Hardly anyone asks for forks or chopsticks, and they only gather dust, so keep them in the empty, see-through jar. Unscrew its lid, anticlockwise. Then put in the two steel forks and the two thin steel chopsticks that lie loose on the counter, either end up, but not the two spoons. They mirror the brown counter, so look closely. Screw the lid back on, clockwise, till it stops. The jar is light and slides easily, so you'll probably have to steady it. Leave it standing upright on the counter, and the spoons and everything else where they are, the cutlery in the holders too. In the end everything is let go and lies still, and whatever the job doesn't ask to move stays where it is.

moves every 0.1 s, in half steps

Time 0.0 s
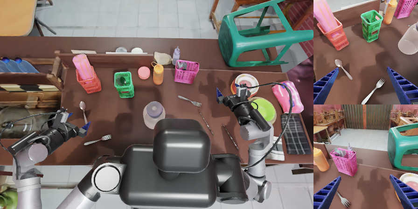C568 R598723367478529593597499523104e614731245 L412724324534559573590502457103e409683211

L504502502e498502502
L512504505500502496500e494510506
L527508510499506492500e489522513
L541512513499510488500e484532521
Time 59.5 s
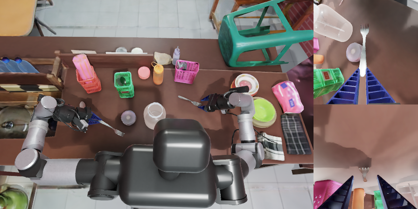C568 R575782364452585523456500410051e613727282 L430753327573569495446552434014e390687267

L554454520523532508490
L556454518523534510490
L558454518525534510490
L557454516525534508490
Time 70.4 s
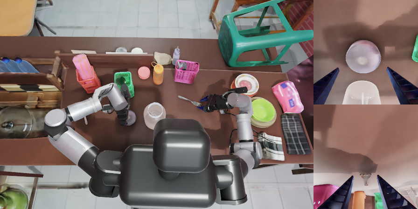C568 R575786365452585523456500410051e611728282 L461774341500600500503500600102e407688304

R500514498
R500506500500500498460
R500506498500500498460
R500502500500500500462
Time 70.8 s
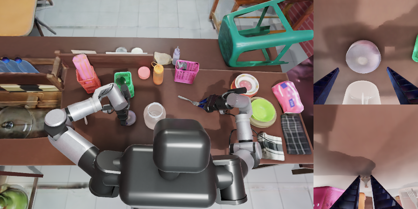C568 R575787365453585523456500410023e611729282 L461774341500600500503500600102e407688304

R500502498500500500477
R500502498500500500477
R500502500500500500477
R502456500
R502412500
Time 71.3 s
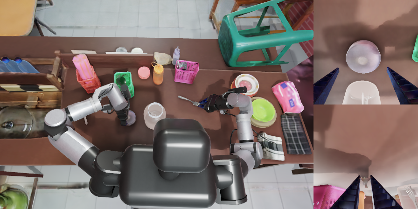C568 R575783364452585522456499410023e612727283 L461774341500600500503500600102e407688304

R502382506
R500384504
R500386504
R502386504
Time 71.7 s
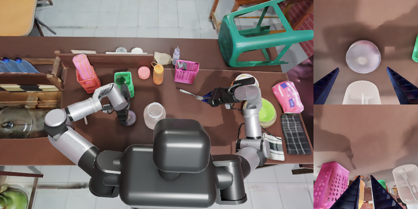C568 R575760364452585522456499410023e617721285 L461774341500600500503500600102e407688304

R500430504
R502476504e512482503
R500500498e510490497
hold
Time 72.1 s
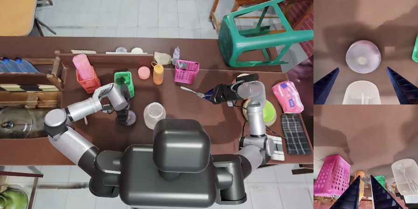C568 R575754365453585523456500410023e619717287 L461774341500600500503500600102e407688304

hold
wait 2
R496494502502496500490e500498504
R479484508508486497490e497494514
R455470516518474495490e490488527
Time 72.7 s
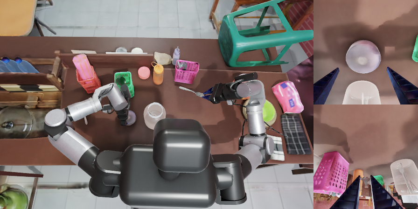C568 R572752366452585524462505407023e618716289 L461774341500600500503500600102e407688304

R429454522525460492490e485484539
R410438523533450489490e478476552
R393426522539440487490e473468560
R383418515547432484490e467460565
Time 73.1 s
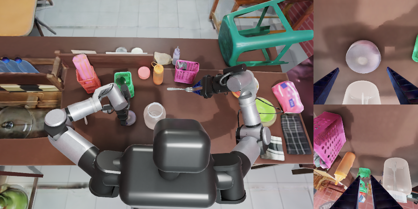C568 R554739370450583526501531405023e613710299 L461774341500600500503500600102e407688304

R374412508551426480490e463450567
R371410496554420476490e457440568
R373408486558416473490e453432564
R376412474560416471490e450426558
